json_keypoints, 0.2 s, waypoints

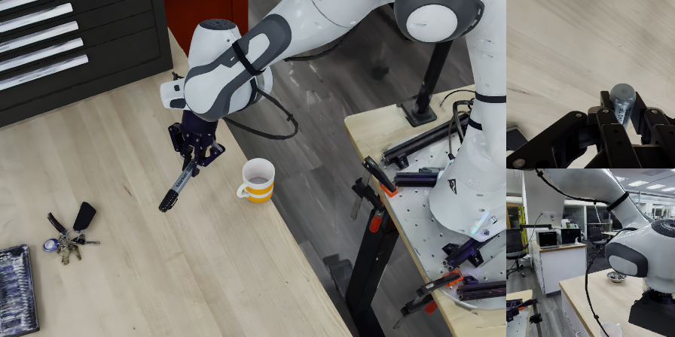R 550 -247 99, 28 22 -93, -63 78 -1, 21. Camera 669 538 1207, -18 -55 -82, -95 32 0
{"arm": {"points": [516.0, -272.9, 211.3, 562.8, -262.8, 99.3, 537.0, -230.7, 99.0]}}

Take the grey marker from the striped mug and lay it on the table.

{"arm": {"points": [539.2, -281.1, 169.5, 583.9, -258.0, 60.0, 571.1, -242.3, 60.0]}}
